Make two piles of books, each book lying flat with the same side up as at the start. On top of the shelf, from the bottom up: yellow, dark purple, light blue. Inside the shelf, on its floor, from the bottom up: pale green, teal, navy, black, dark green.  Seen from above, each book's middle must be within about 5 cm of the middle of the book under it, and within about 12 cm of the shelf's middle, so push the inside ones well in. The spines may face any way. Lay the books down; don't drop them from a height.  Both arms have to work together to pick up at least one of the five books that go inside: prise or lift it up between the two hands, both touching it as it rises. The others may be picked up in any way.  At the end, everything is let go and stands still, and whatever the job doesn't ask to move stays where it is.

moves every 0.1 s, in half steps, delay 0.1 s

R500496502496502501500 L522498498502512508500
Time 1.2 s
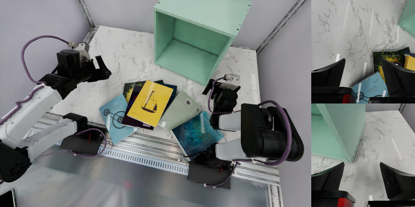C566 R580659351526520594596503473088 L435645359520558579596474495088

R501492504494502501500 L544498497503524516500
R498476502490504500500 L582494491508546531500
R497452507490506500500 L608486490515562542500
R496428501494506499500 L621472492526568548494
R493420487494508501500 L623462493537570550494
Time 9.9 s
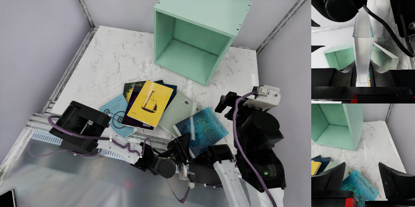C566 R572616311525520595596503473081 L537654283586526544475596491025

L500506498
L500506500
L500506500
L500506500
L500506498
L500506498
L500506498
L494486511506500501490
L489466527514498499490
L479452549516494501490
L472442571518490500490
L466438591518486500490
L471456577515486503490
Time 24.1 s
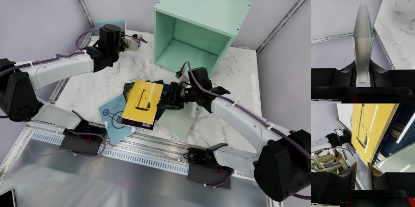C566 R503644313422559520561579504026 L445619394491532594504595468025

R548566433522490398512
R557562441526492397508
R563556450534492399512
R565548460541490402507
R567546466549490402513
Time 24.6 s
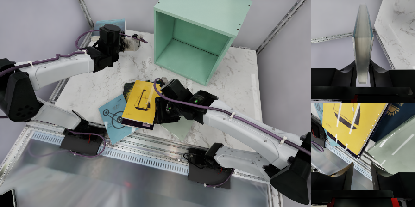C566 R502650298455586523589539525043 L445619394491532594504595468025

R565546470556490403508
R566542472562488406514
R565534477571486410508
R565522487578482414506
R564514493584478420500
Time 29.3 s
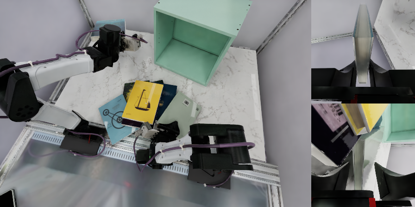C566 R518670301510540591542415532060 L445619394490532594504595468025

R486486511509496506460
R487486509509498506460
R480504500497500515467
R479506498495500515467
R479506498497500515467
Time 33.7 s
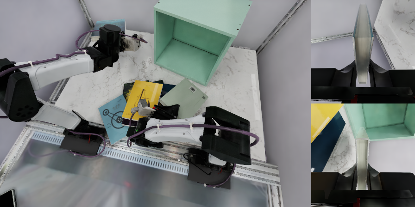C566 R521642316534525591531406514018 L445619394490532594504595468025

R476492574489512498490
R473498569493508506490
R471500567495504513490
R467500570500504520490
R466498572503502526490
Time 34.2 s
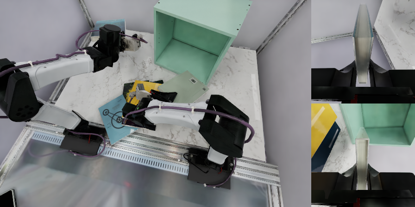C566 R519641329542528586526405518018 L445619394490532594504595468025

R465496566508500527490
R460494561510496527490
R463490559511494524490
R469488557511492522490
R477488556510492518490
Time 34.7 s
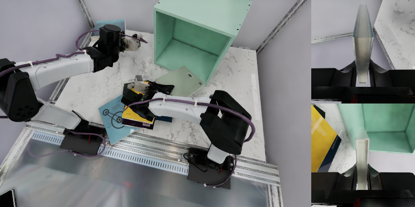C566 R516641338541530586529406519018 L445619394490532594504595468025

R485488554509490514490
R490480559508490511490
R492474563510490510490
R495466566510488508490
R498464568510488508490
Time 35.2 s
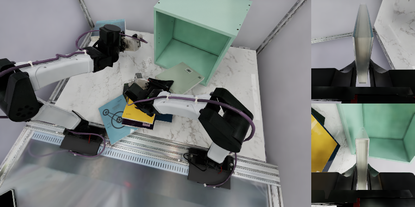C566 R517643345539530587520405524018 L445619394490532594504595468025

R497462566510488510490
R495460564513488512490
R494462562513488514490
R496464560513488514490
R498466562513488514490
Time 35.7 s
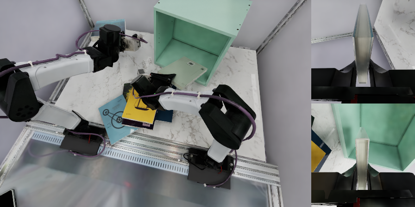C566 R520642353538530587509405529018 L445619394490532594504595468025

R501468563515488513490
R501470565515488513490
R499474566515488515490
R495474566516488517490
R495476564518486517490
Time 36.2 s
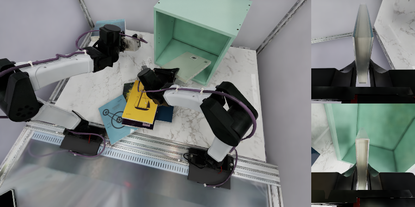C566 R525641360538530587501405532018 L445619394490532594504595468025

R494474562518486519490
R493470565520486520490
R495470564523486522490
R495470564523486524490
R495468566526484525490
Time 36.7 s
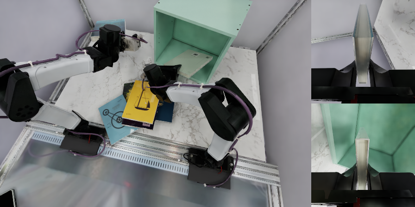C566 R528643366537531587495407535018 L445619394490532594504595468025

R495464566528484525490
R496462568530484527490
R496462568530482528490
R494462569531482530490
R494460569533480532490
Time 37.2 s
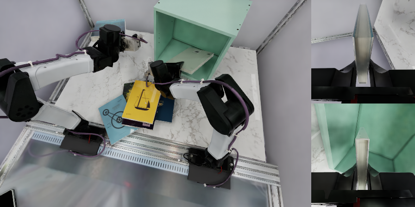C566 R532645373535532588493407537018 L445619394490532594504595468025

R492458571535480534490
R490456571538478535490
R491454573541476539490
R491452575543476542490
R486448572546476544490
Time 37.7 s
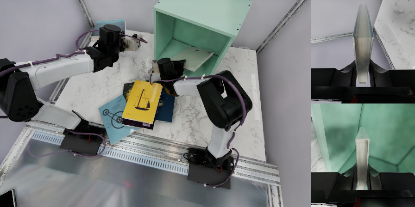C566 R536649380530534589496407537018 L445619394490532594504595468025

R481444567546476546490
R476460560545478540490
R474474554545480538490
R474488552544482534490
R477494548543484532490
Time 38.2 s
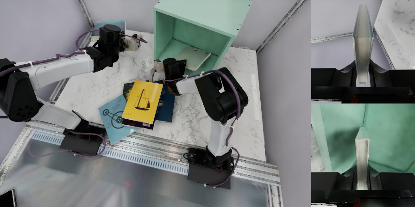C566 R538655385524533591501406534018 L445619394490532594504595468025

R480498543539484529490
R481504539532484526490
R482504532527482523490
R481504528522482520490
R483500526518482519490
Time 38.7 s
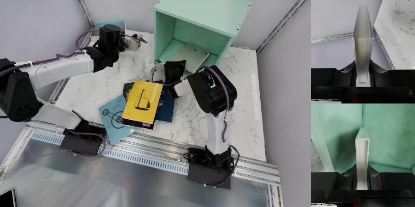C566 R538660389524525594507403524018 L445619394490532594504595468025

R482500524516482517490
R482496522513482516538
R482494522513482516538
R482492522513482516535
R480476522518482519500
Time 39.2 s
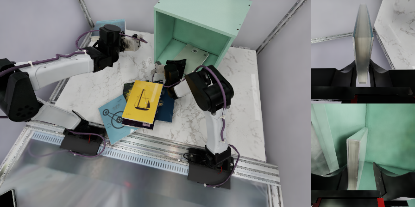C566 R538664389524526594506403525054 L445619394490532594504595468025

R479464525522482520500
R479464525522482520500
R480464522522484520500
R480470520508486527500
R477476515492488532500
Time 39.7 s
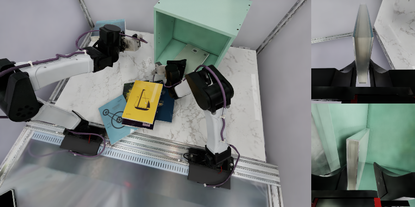C566 R538665390521526594506403525056 L445619394490532594504595468025

R473478506479490537500
R467480499467492539500
R461482490461494541500
R456482483457494541500
R456492474464494536500
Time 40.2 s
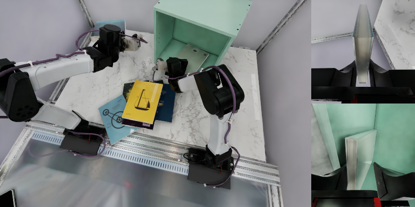C566 R538665389515545588520411542056 L445619394490532594504595468025

R456498472472496532500
R460500475481496526500
R459486470488496521500
R455470462493496516500
R458472466495494513500
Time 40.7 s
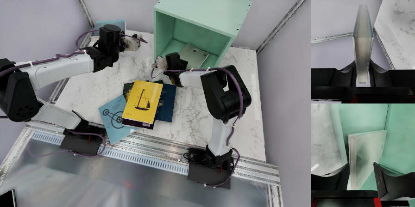C566 R535665385510559580530421554056 L445619394490532594504595468025

R460472475500494510500
R468468492506496511500
R476466501508498511500
R476470501508498511500
R476470503508498511500
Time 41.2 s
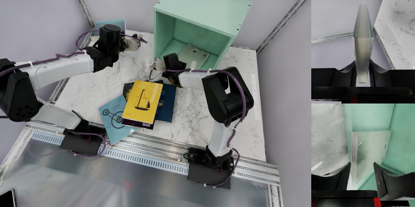C566 R533665381508563577531425558056 L445619394490532594504595468025

R476472505508496509500
R482478504507496507500
R489490504505498505500
R495498505
R497500505
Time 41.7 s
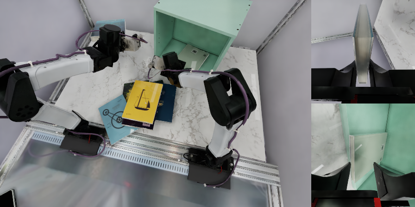C566 R530662381505561579533424556056 L445619394490532594504595468025

hold
hold
hold
R500504500
R502506500
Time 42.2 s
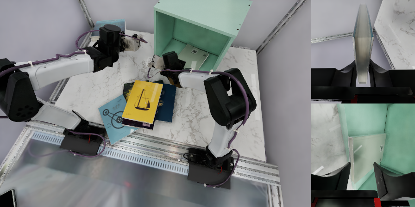C566 R530661381505560580534423555056 L445619394490532594504595468025

R502506498
R502506498
R502506498
R502502489495500505500
R500500482491498514500
R503496467483498528500
R509486455479500539500
R514480450477504546500 L508500480500506500490
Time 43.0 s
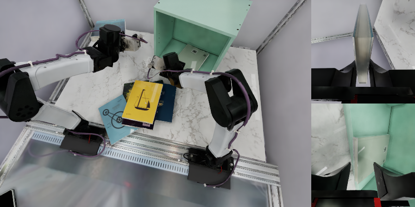C566 R528662379499563578537428559056 L445619394490532594504595468025

R522484449474506550500 L516502458498512500490
R522498449470506545500 L527504433496520501490
R519510445468506541500 L538504417494526499490
R515514446469504537500 L545508411492530500490
R510514457475504526500 L532516438490522502490
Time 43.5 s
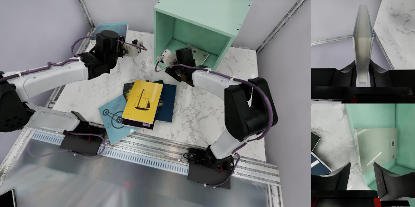C566 R532657372485568571557447563056 L448617384499531595502595469025

R514508456477504527500 L530524439488526502490
R517506456475506528500 L533532434487530505490
R523502452475506530500 L534536428487532505490
R530498445472510534500 L549530421488542500490
R529500435469510539500 L558526423489548498490
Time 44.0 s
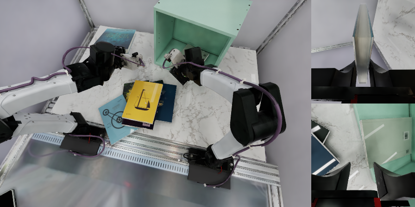C566 R535658366476573564566464566056 L453617371515533593498594467025

R529502423466512544495 L565530428487552497490
R532502416463512546495 L573534430487556498490
R527502411463512548495 L586534440487558498490
R522500408461512549500 L593534444488560500490
R515500405461512549500 L604528450490562500490
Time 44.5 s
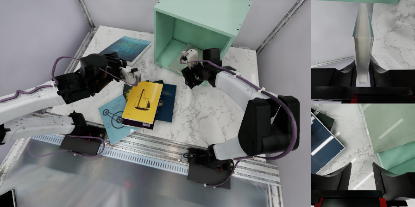C566 R543656356464575556578491562051 L463617358542533584495594466025

R511500404463510548500 L611522455492562500490
R502500422469506539500 L593516465496550499490
R498500429473506536500 L601510475498546498490
R495498436475506536500 L611502483499544496490
R498500433473508536500 L620494488501544494490
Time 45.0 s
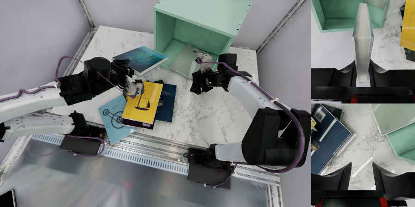C566 R548656345453573549582517554050 L475622352562539569485591462025

R503498434473512536500 L628480498502542491490
R499496437475512536500 L632460508507536486490
R495496438475510538500 L637444519510532482490
R492496451480506531500 L610438516512526479490
R493494455480508531495 L605446523512520481490
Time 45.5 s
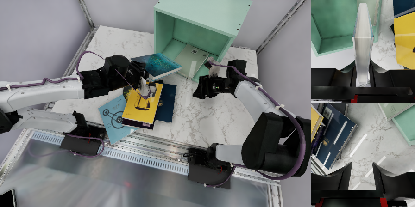C566 R550656337445570546582536544050 L492628354569545556475589461025

R491494455478508531495 L602454530513516483490
R495496448477512535500 L615462542513512485490
R495494456480510531500 L597464533511512485490
R491494457480510531500 L591468536512508487490
R490490459480510533500 L588466541514504487490
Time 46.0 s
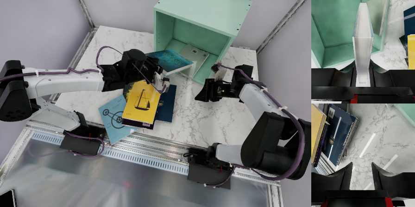C566 R552656332440567544580549534046 L505629360571544555474589463025

R493492456479514535500 L601464555516500487490
R492492461482510530500 L585466546515502485490
R490492463480510533500 L579472547516498487490
R488488464481512535500 L578476549516494487490
R492490461479516537500 L589478563518488488490
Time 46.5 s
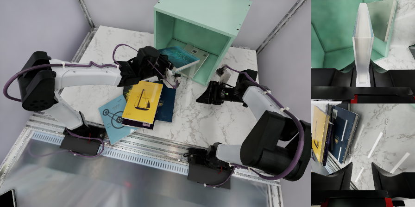C566 R553656329436563545576560524046 L515631368569543558474590465025

R489494466480512533500 L576474552518492486490
R487492466481512535500 L574480550518488486490
R489488467479514537500 L572484551518486488490
R493490465477516539500 L582482561520482486490
R494492462473520546500 L584488562522478485490
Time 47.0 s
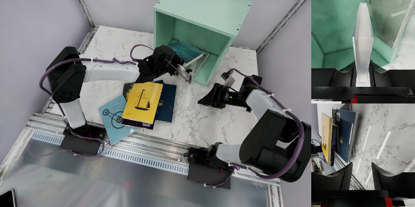C566 R555656325433558547570570512046 L526635378563540567476592467025

R492492461470522551500 L575494558520476486490
R492492459467526556500 L562490544520476486490
R490488459467528558500 L550486535518480486490
R488484464471526557500 L535500523513486485490
R487482468473526557500 L531516520511492485490
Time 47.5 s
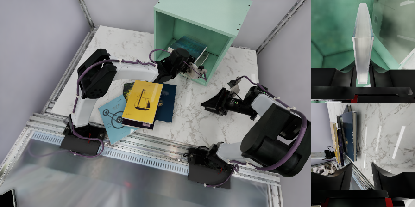C566 R558657321430551551555583492046 L536640387553534578481594472025

R486482472479520549500 L526532517509496486490
R485480477482516542500 L528544517508500488490
R484478483489510535500 L525542513506502489490
R485478489492506528500 L525536511506502489490
R486480491493506524500 L522522510508502488490
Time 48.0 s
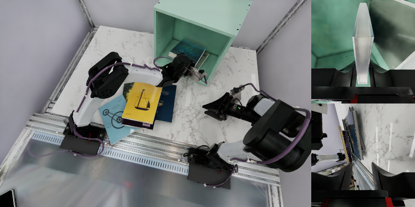C566 R558657318428544554540589480046 L538650389551532580482595473025

R486482491492504522500 L520518508506502489490
R486482491494504522500 L518516507504504491490
R488486492494504520500 L515514505505504493490
R491490494495502513500 L515512505503504495534
R493494495498500509500 L513512503503504495534
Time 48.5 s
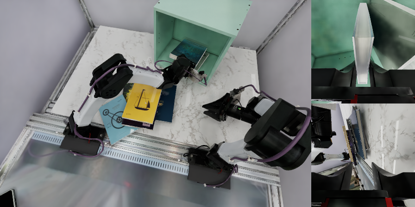C566 R557656317426540554533592477046 L539652390552529580486596475025

R497496496 L513512503502504498532
L510524500
L510532500497504507500
L508534500495504507500
L508532500495504507500
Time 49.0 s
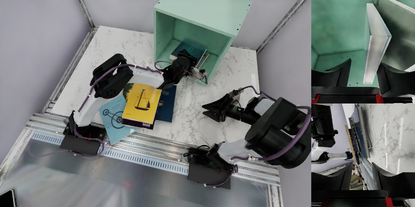C566 R556655316424537554529593476046 L540649391552524582491597477058

L505552495484506513500
L502568489471506520500
L500560490473504518500
L495552485465504519500
L488548480458502523500
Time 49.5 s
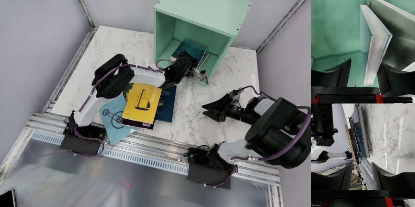C566 R556655316424537554529593477046 L541653391552531580486595473058

L482548473451502528500
L477538466447502529500
L471536457450502527500
L466536452456502523500
L464530454465500519500
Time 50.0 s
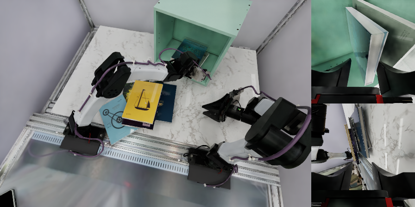C566 R556655316424537554529593477046 L541657389548552571475586455058

L465514458474500513500
L470494463483498508500
L472484463487498507500
L472484461489500506500
L468484464491498506500
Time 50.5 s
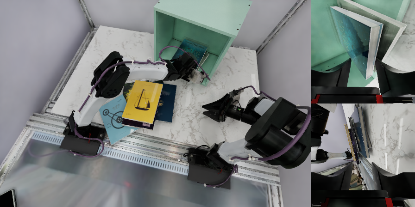C566 R556655316424537554529593477046 L539661385545561565471579447058

L470486465493500506500
L476488470493500506500
L476488474493500506500
L479488476495498505500
L479488476495498505500
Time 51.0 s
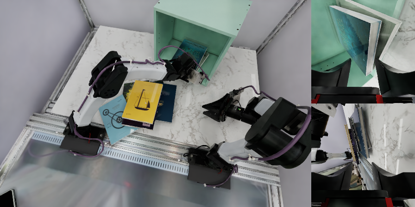C566 R556655316425537554530593477046 L537660384545561565471579446058

L479488478495498505500
L481488479495500505500
L483500485495500505500
L483530489492498510500
L484552491490498512500
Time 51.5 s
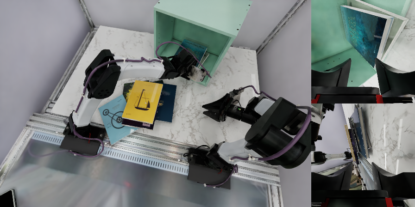C566 R556655317425538554530593477046 L537652382547559566474580447058

L491550494492500512500
L495542497496500509500
L500532500497500507500
L502528500
L502518502
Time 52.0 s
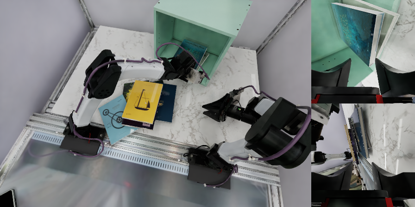C566 R556655316425538554530593477046 L534657381544563564470577444058

L504502501
L504492501
L505488503
L505488503
L505488503
L505488503
L505488503
L505488503
L505488503
L504490501
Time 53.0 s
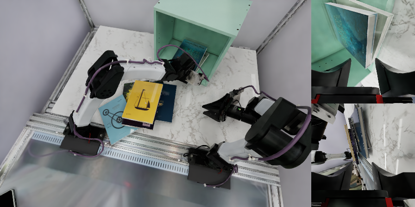C566 R556655316425538554530593477046 L534659381543565563469576443058

L502494502
L500496500
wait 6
L484486483489500494500
L466476466478500490500
L421466434452498485489
L381456410433496483489
